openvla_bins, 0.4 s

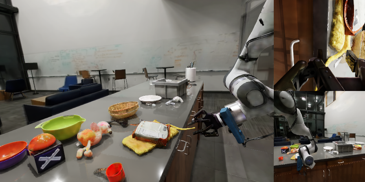R 273 184 671, -78 46 42, -48 -87 6, 43. Camera 377, -6 -98 -21

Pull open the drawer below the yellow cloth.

141 153 151 127 129 128 129
